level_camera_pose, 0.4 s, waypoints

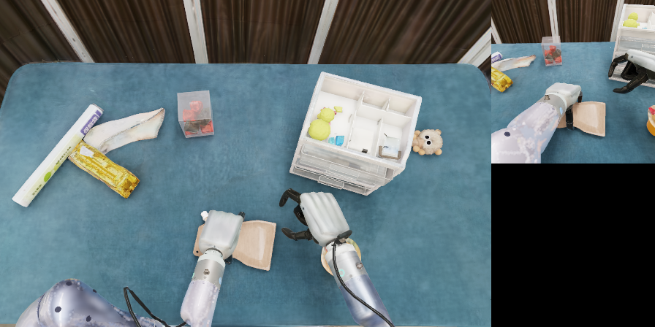R 91 743 162, -82 58 4, -9 -20 98, 45, tips -25 94 122, -39 131 139, -37 82 86, -50 86 73, -62 84 60. L -17 845 123, 30 95 -11, 27 2 96, 88, tips 7 79 134, 21 153 141, 25 85 86, 40 87 72, 54 84 62. Camera 857, 1 93 36, 100 -1 0
R523686290418558504491480598045t500500500i500500500m500500500r500500500l500500500 L496711281530595489527502596088t500500500i500500500m500500500r500500500l500500500

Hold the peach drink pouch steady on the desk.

R523686290418558504491480598043 L496710279526595482552502586043t500499500
